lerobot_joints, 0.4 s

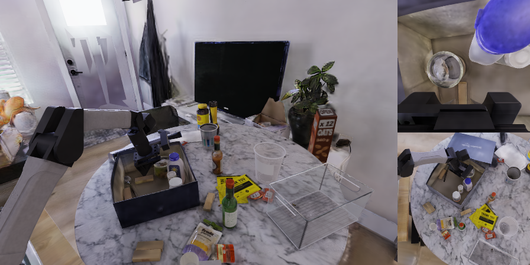R joints 19 141 120 -57 6 57, 468 179 62, 22 -4 -97, -62 -78 -11, 36. Camera 131 -427 554, 67 58 -45, 63 -78 -6
{"j1.pos": 18.9, "j2.pos": 141.1, "j3.pos": 119.6, "j4.pos": -56.9, "j5.pos": 6.5, "j6.pos": 57.1, "grip.pos": 49}

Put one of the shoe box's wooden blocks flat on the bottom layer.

{"j1.pos": 18.7, "j2.pos": 141.8, "j3.pos": 121.3, "j4.pos": -59.8, "j5.pos": 5.3, "j6.pos": 56.0, "grip.pos": 48}
